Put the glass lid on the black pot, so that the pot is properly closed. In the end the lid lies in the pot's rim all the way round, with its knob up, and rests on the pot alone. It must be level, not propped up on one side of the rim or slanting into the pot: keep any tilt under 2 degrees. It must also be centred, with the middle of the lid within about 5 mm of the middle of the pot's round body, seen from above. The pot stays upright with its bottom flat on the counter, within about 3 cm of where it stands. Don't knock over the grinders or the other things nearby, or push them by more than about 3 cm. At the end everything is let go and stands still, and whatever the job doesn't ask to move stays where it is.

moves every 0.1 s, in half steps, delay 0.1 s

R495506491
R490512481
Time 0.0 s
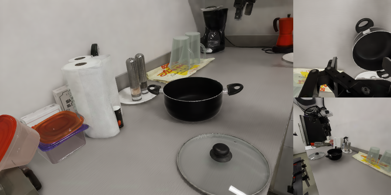C526 R580525430492598517432508427084e650431323

R477528455496500500500
R466542431
R452562399494502497500
R440572378494502499500
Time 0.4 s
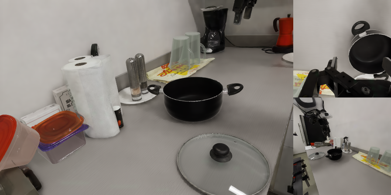C526 R576530423494599514433507426084e650431323

R436580363494502499500
R436582359492502499500
R439584358492504499500
R440584362492504501500
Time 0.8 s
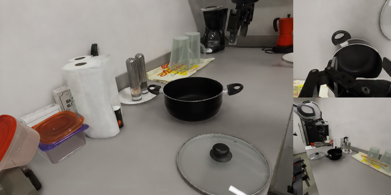C526 R566543403497599510434506425084e648431323

R440590366492504499500
R439594368490504499500
R439600372490504499500
R437604374490506499500
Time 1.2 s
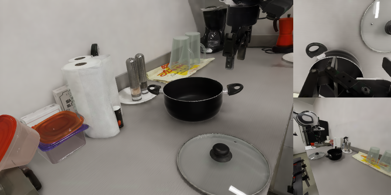C526 R557556383499600505435503424084e643431324

R440608380492506499500
R441614384492506499500
R450614399492504499500
R456612414494504499500
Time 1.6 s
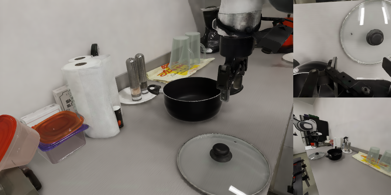C526 R549571366500600502434501424084e632432329

R467600440496504500500
R475590459
R480568479
R483548490
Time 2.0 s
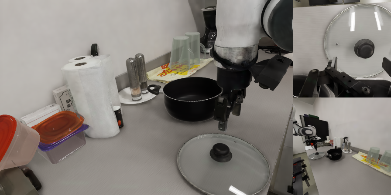C526 R546585357500600500434500425084e620435335

R484526496
R488512501
R490502503
R492498503
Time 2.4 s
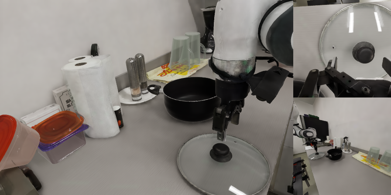C526 R545588357501600499434500425084e615436338

R494498503
R494498503
R496500502
hold
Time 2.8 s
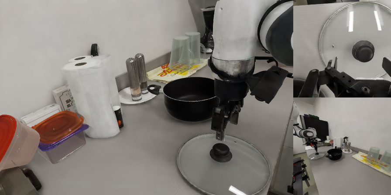C526 R544588357500600500433500425084e615436338

hold
hold
hold
R485510492
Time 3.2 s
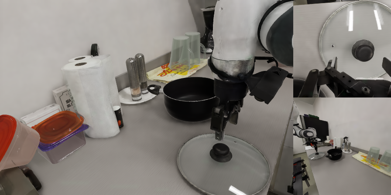C526 R544588357500600500433500426084e615437338

R470518482
R468534482
R475544487
R485548494
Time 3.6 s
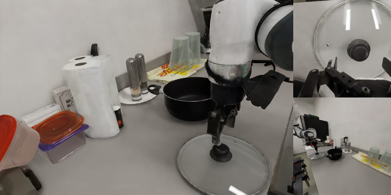C526 R540591354500600501433500425084e611438339

R492538499
R494530501
R494524501
R496520502
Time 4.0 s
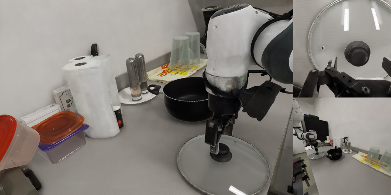C526 R540596354500600500433500426084e606441342

R498520502
R498520502
R498522502
R498518502
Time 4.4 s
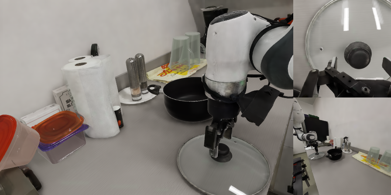C526 R539599354500600500433500426084e604443343

R498512500
R500506500
hold
hold
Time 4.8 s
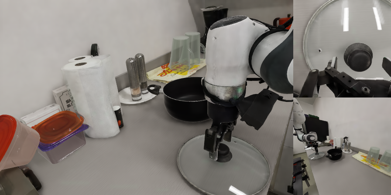C526 R539601354500600500433500426084e602444343

hold
R500498502500500500460
R500498502500500500460
R500498502500500500460
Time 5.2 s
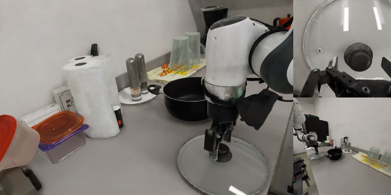C526 R539601354500600500433500426071e602444343

R500500500500500500460
R502500500500500500460
R502500500500500500460
R502500500500500500460
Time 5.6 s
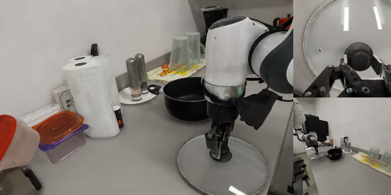C526 R539601354500600500433500426045e602444343

R502500500500500500460
R502500500500500500460
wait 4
R502490500
R502480498
R502454500
R502428500
R501386510
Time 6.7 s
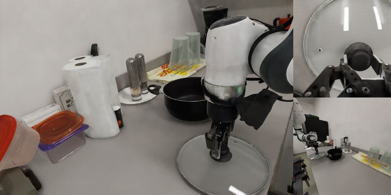C526 R539600354500600500432500426045e604442342

R504350521
R506330547
R510322570
R510338598
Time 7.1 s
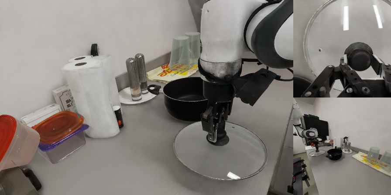C526 R538583360500600500432500427045e615437338

R508358616
R504386633
R501410643
R494434650494496499490
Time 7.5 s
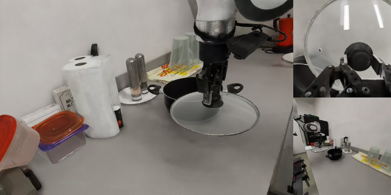C526 R539567379499600502431501427045e624434336

R490450652494496499490
R483468655494496499490
R479484657494494497490
R476498648492494497490
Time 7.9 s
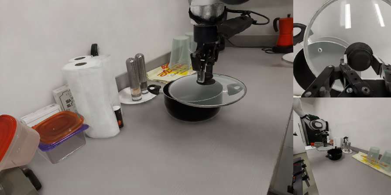C526 R540562402499600503431502428045e622435342

R475506642492494497490
R473512626492494499490
R474514612494494499490
R476516586494494501490
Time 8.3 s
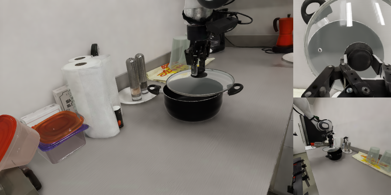C526 R539565423501600503431502428045e615440351

R476514568494494501490
R479510544492494501490
R481504528492494501490
R482494514494494501490
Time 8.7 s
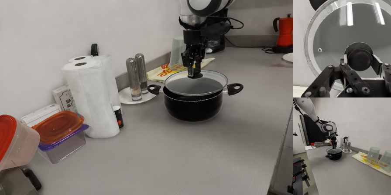C526 R538570431501600503431503427045e611444358

R485486506494496501490
R488482501494496503490
R488478499494496503490
R490478497494496501490
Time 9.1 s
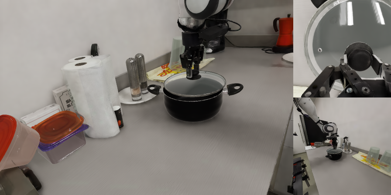C526 R537571432501600503431503427045e609446359

R490480497494496501490
R492482497494496501490
R494486497
R496492498
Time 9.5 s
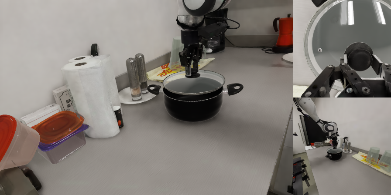C526 R536569433501600500433501426045e610446359

R498498496
R500500496
R500502496
hold
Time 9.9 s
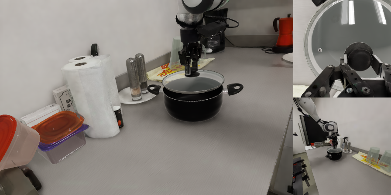C526 R536568432500600499433500426045e610446359

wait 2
R500510500
R498520500
R496528500
R496532502
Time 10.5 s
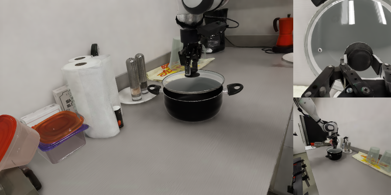C526 R536569432501600499433500426045e609446360

R494532503
R491524507
R489522509
R489520511505500505490
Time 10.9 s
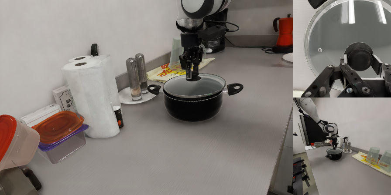C526 R537572431502600497433500426045e608447361

R489520511505500505490
R489520509505500505490
R491520509505500505490
R491516509
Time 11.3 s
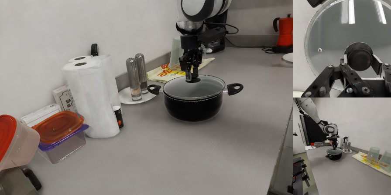C526 R536574431502600498433500426045e608448361

R491512507
R493508507
R493508507
R493506507
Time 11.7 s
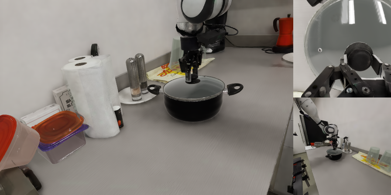C526 R536575432501600498433500426045e607448362

R495506505
R498506502
hold
hold
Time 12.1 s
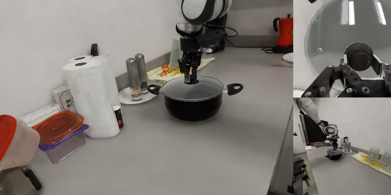C526 R535576432500600500433500426045e607448362

hold
R502500500500500498539
R502500500500500498539
R502500500500500498539
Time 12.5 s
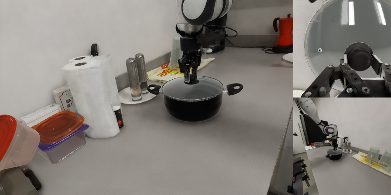C526 R535576433499600500433500426053e607448362

R502502498500500498530
R504502497498500498522
R504502497498500498512
R504502497
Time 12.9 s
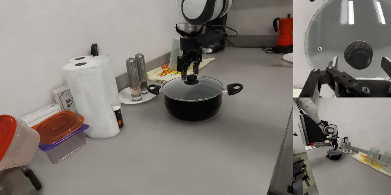C526 R535575433499600500433500426082e607448362

R504502497
R504502497
R504502497
R504502497
R504502497
hold
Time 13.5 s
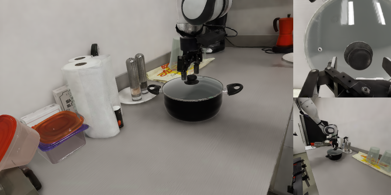C526 R535576432500600500433500426084e607448362

hold
R500492500
R500482502
R500456502
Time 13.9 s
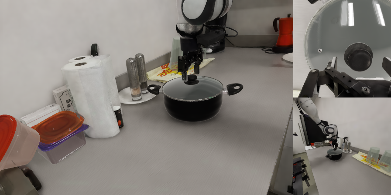C526 R536576432500600499433500426084e608448361

R498430502
R498398502
R498374502
R500374500
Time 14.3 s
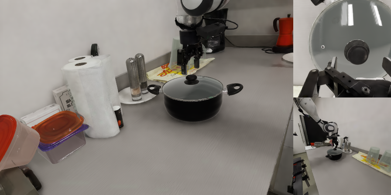C526 R535565432501600499433500426084e610445359

R500384500
R500414498
R498442500
R496470500
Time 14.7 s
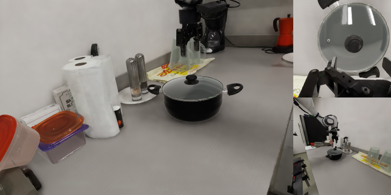C526 R536550432500600500433500426084e615441354

R496488502
R494496501
R494498503
R494498503
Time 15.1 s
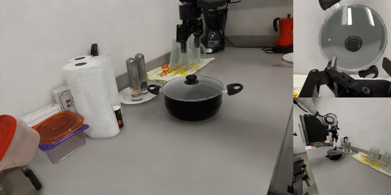C526 R536548432501600500433500426084e615441353

R494498503
R494498503
R494498503
R496500502
R496502502
R498502502
R498504500
R498504500
R498504500
hold
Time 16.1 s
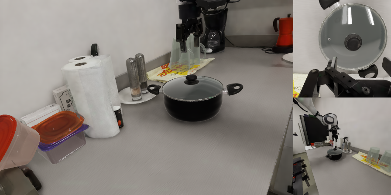C526 R536548432500600500433500426084e615441353

hold
hold
hold
hold
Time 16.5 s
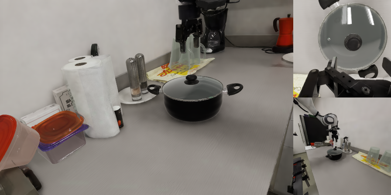C526 R535548432500600500433500426084e615441354

hold
hold
hold
hold
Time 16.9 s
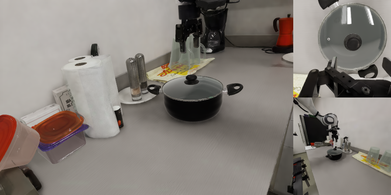C526 R535548432500600499433500426084e615441354

hold
hold
hold
hold
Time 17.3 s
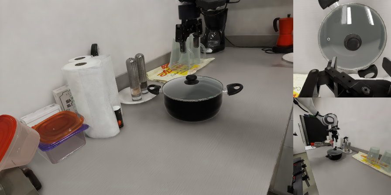C526 R535548432500600499433500426084e615441354

hold
hold
hold
hold
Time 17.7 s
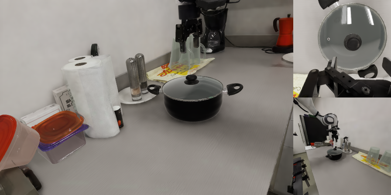C526 R535548432500600499433500426084e615441354

done
